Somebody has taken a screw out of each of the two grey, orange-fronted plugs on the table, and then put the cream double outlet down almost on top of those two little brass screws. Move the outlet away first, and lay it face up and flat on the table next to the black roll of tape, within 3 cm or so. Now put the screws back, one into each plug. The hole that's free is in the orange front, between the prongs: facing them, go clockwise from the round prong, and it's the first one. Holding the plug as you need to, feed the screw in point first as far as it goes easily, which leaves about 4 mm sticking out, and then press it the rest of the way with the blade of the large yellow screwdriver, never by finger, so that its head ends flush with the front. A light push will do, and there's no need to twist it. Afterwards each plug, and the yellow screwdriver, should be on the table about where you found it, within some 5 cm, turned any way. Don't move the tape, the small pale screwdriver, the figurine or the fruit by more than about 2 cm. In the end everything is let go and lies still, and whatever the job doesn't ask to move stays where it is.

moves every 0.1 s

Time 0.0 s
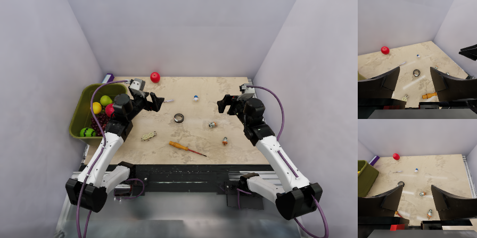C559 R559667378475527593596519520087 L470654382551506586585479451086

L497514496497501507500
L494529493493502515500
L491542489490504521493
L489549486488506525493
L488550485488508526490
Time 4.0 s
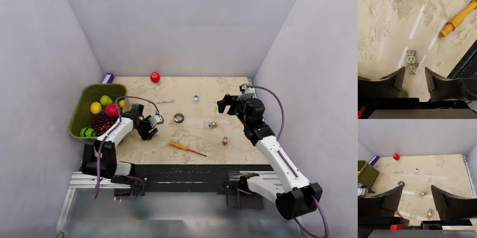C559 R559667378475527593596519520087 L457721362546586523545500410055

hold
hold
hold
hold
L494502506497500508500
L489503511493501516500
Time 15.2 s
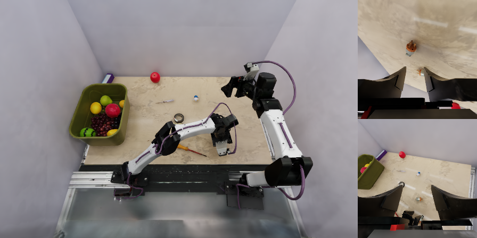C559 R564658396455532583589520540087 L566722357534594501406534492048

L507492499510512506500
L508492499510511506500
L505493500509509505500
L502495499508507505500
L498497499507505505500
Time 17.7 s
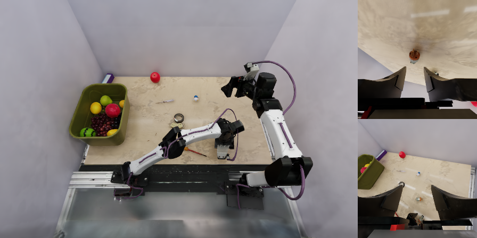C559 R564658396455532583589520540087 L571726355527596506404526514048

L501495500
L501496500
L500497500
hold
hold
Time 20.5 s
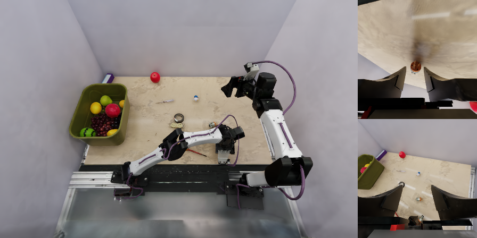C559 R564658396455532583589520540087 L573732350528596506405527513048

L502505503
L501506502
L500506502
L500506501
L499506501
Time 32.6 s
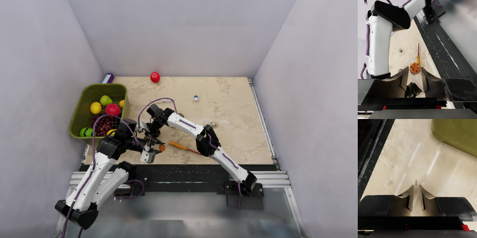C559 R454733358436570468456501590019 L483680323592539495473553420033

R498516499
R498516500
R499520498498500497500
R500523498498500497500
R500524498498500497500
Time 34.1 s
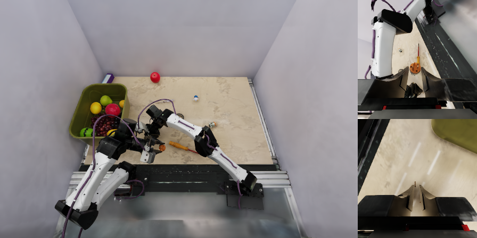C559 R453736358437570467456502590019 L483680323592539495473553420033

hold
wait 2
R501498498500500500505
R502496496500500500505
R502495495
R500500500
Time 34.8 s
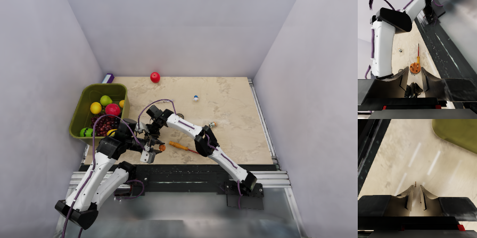C559 R453736358436570467455502589023 L483680323592539495473553420033

hold
hold
R501499500
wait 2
R502496498
R503494497
R503493496
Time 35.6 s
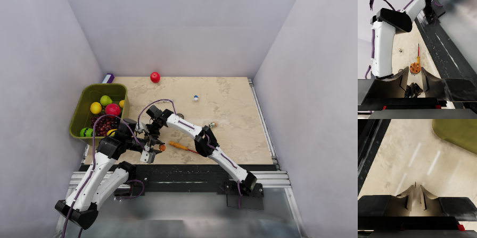C559 R453736358436570467455501589023 L483680323592539495473553420033

R503493496
R503493496
R503494496
R503495496
R503496496499500499500
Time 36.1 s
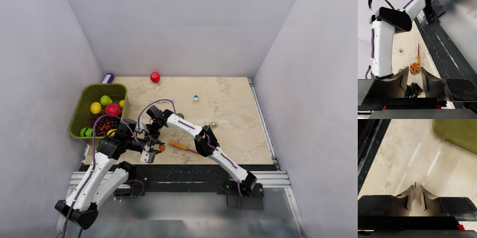C559 R453736358436570467455501589023 L483680323592539495473553420033

R503497496
R503498496
R503499496
R503500496
R503501496
R500500500500500500500
hold
R500499500
hold
R501496498
R502494497
R502493496
R502493496
R500500500
hold
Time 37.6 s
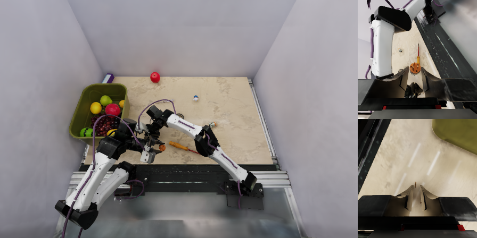C559 R453736357436569467455501589023 L483680323592539495473553420033

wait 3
R501497499
R501494497
R502494497
R502494497
R502494497
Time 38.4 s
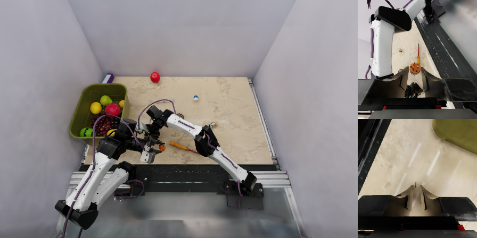C559 R453736357436570467455501589023 L483680323592539495473553420033

R500500500
hold
hold
hold
R500500500500500500477
R500500500500500500477
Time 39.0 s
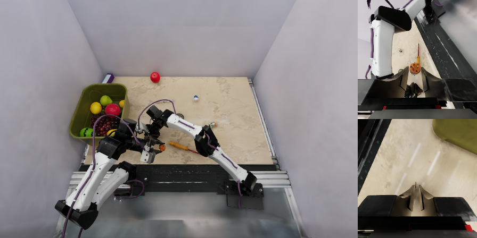C559 R453736357436570467455501589010 L483680323592539495473553420033

R500500500500500500485
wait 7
R498484502502500503498
R496470503504500505498
R496462504505500506498
R496453505505501507498
R495443505506501508498
R501440504504504507498
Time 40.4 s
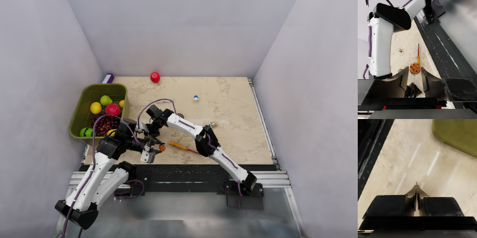C559 R453733357435569468455500589003 L483680323592539495473553420033

R507442503501508505498
R517448500496513501498
R522453502493517499498
R524458503491520498498
R527461505489522497498
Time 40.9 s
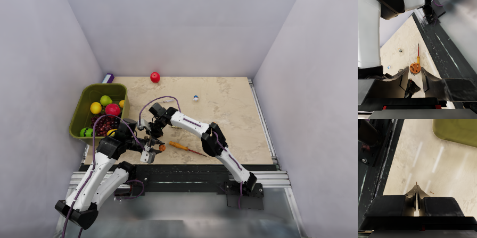C559 R461724352437571468468513594003 L483680323592539495473553420033

R529463508489524496498
R530462509489525496498
R529462508489525496498
R529463506488524496498
R528464505488524495498
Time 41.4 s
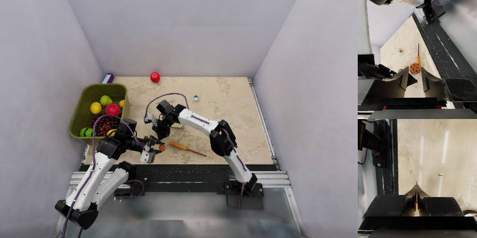C559 R473719350438573473497533594003 L483680323592539495473553420033

R529466504487524494498
R532469501486524493498
R533470499486524492498
R533471498485524492498
R532470498486524492498
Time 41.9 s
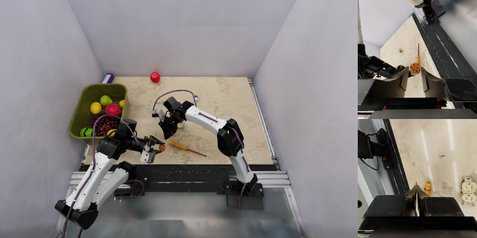C559 R483713348440576475526548584003 L483680323592539495473553420032

R532471498485524492498
R532472497485524491498
R531473497485524491498
R530474497485524491498
R530474496485524491498
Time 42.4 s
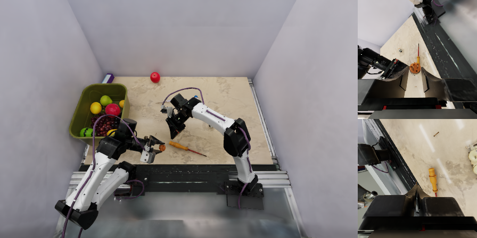C559 R491708346443578475550557565003 L483680323592539495473553420032

R529474496484524491498
R528474495484524491498
R527475495484523490498
R527476494484523490498
R526476493484523490498
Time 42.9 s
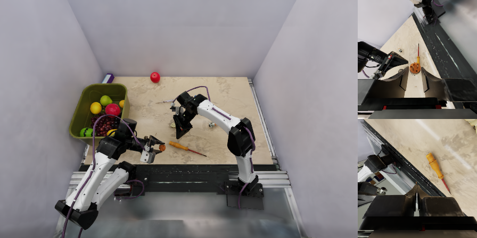C559 R499703344447581473571559537003 L483680323592539495473553420032

R525475494485524490498
R524474494485524490498
R523475494485523490498 L511509506494500498490
R522477494485522490498 L522517511487499497490
R519480495489518492498 L523518511487499497490
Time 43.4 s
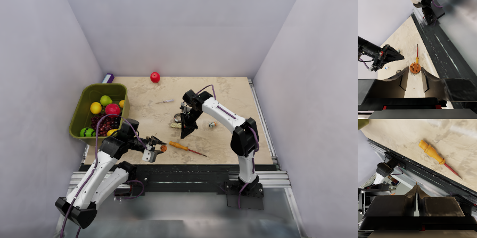C559 R504698342451582470585553506003 L484683324592538493473550418032

R518479495489518493498 L528517515484498496490
R517477495489518493498 L532514519484497494490
R516478496491515494498 L528510517487497494490
R516479495490516493498 L531512517485498493490
R516479495489518493498 L534510517484498491490
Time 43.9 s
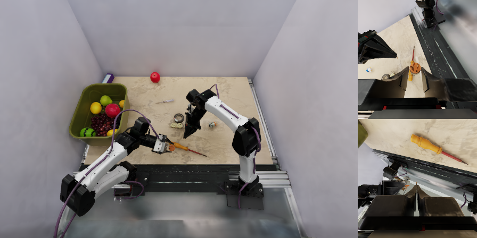C559 R507695340453582467588543483003 L493693329593535487475530408032

R514479496491515494498 L529506514487499491490
R515477496490517494498 L532507513486499491490
R516477495489518493498 L535507514485499490490
R514478495491515495498 L530501511489500490490
R514477494490516494498 L531504511488500490490
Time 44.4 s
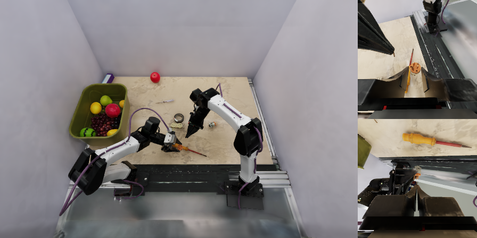C559 R510692340455582464587530461003 L504705334594528482480507402032

R513477494490516495498 L529501511489500490490
R513478493490515495498 L529499510490501489490
R513480493489516494498 L521497507493501491490
R512481492488517494498 L513490504498501492490
R509489491490515495498 L508484502502501493490
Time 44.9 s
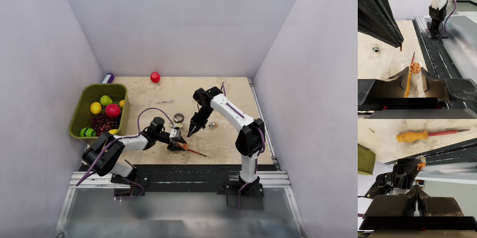C559 R512689339456582462581518444003 L511708337596520481482495402032

R506495490492512497498 L505486500502502494490
R504497491494508499498 L503490499502502496490
R501497496498506501498 L502492499502502497490
R498496498500504503498 L502494499501501498490
R498497498501503503498 L501496499
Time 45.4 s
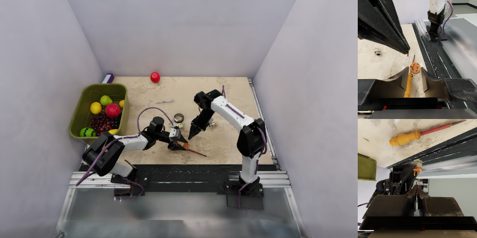C559 R513693337458581459577509437003 L512706337597517480481497402032

R497496497502502504498 L501496500
R497496496502501504498 L500497500
R497495496502501504498
R498492497502501504498
R498489497502501504498
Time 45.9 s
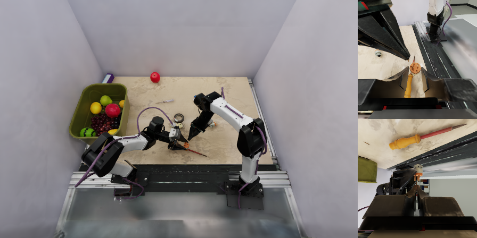C559 R513696338457581460577509436003 L512705337597516480480498402032

R499488497502501504498
R499487496501501504498
R500487496501501504498
R500487495501501503498
R500488496501501503498
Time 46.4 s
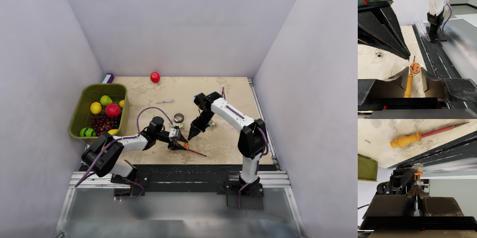C559 R512694337456581461576511436003 L512705337597516480480498402032

R500492498
R500497499
R500502500
R500503500
R501503500
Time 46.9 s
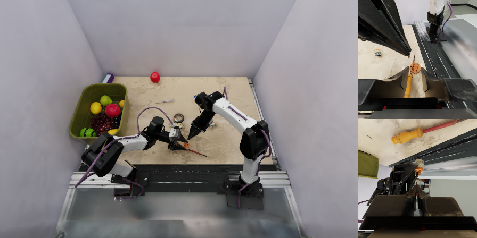C559 R512692337454580462575513436003 L512705337597516480480497402032

R501503500
R501503500
R500503500
R500503500
R500502500
R500502501
R500502501
R500502501
R500502501
R500502501
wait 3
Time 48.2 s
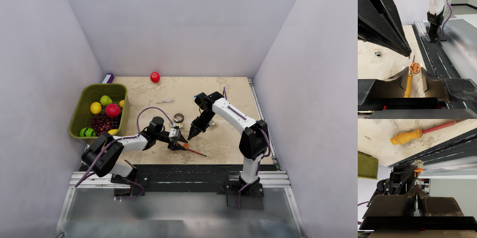C559 R512692337454580461575512435003 L512705337597517480480497402032

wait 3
R498505500499499499498
R497510500497499498498
R497511500497499498498
R497511500497499498498
R498508499498499498498
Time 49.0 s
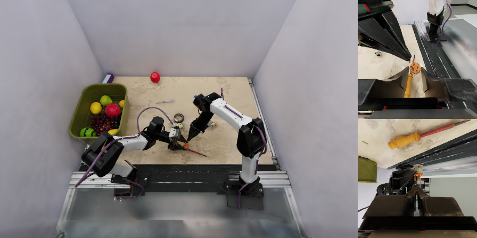C559 R512696337456580458576508435003 L512705337597517480480497402032

R498507499498499499498
R498508499498499498498
R498509499497499498498
R498509499497499498498
R498507499
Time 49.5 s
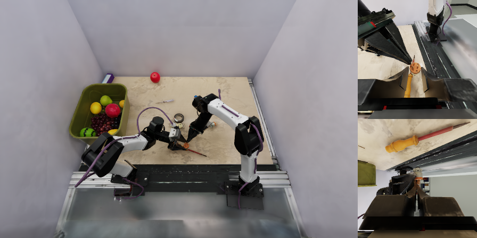C559 R511700337459579455576503435003 L512705337597517480480497402032

R498503499
hold
R499498499
R499498500
R499498500
R499498500
hold
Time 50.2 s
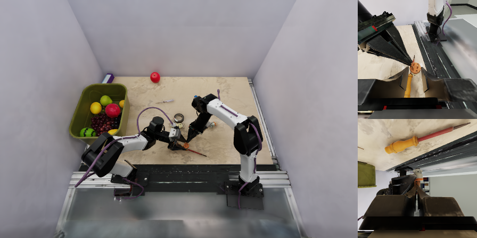C559 R511700337459579454577503436003 L512705337597517480480497402032

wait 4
R501501499
R501503500
R501505500499500499498
R501507500498500499498
R501507500
R501506500
R501504500
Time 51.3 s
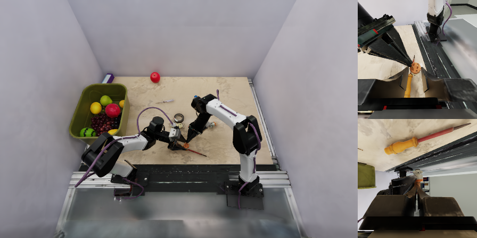C559 R511701337459579453577501436003 L512705337597517480480497402032

R501502500
R501502500
R501502500
R500502499
R500502499
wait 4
R500503500
R500504500499500499498
R500504501
R499503501
hold
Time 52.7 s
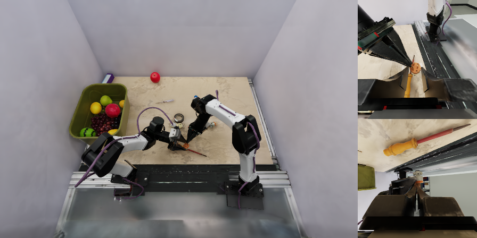C559 R511702337460578452577500436003 L512706337597517480480497402032

hold
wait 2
R500500501500500500514
R500500501500500500507
R500500501500500500505
hold
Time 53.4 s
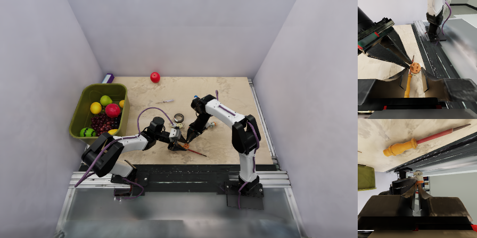C559 R511703337460578452577499436009 L512706336596517480480496402032

hold
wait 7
R503490505504502502500 L501501500
R507481509507503504500 L500503500
R509472513510505505500 L500504500
R511464515513506507500 L500506500
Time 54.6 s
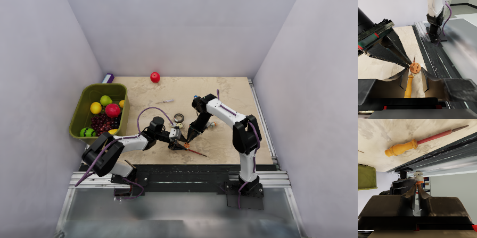C559 R512701338459579454575501434009 L513705337597515480480500402032

R512460516515505508500 L499509498
R511460515517503508500 L498513496497500502490
R507471512518497507500 L495513498496500503490
R504482508519492506500 L492512501496499503490
R501493506521487505500 L483508512495496504490
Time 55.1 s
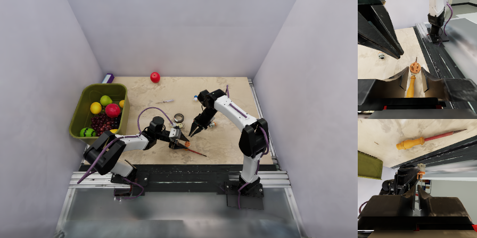C559 R515693342453581465575515435009 L513704339597514482481503402032

R499499505523483505500 L476503523494493504490
R499498504520486504500 L478502519494495504490
R498498502520486504507 L477497517493496504490
R498498501519486504507 L475495513493497503490
R498499501519486504505 L471493518492495503490
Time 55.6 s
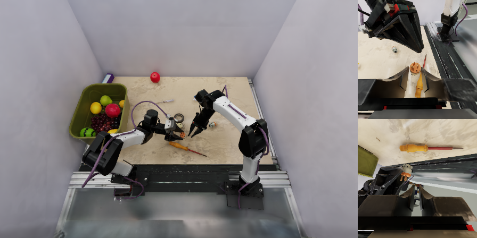C559 R514696343455585471582526449015 L507702351599515493492503400032

R499498501516489503500 L476497511492497503490
R500499501516489503500 L477498509491497503490
R500500502516488503500 L476499509490497502490
R499501501518486503500 L471496516490495502490
R499499501516489503500 L477498511491497501490
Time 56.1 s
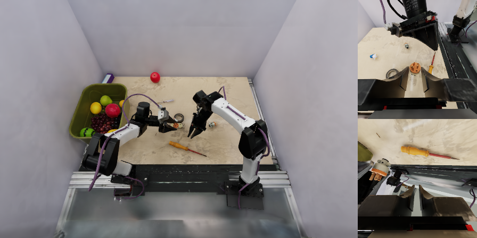C559 R514699342458587475588533466015 L496696365599516506506504400032

R498499501516488503505 L478499510491497501490
R498498502517488504505 L478502510489498501490
R498499503518486504500 L473502517488495501490
R498498502516489504500 L479504512489497501490
R498498503516488504500 L480506510489497500490
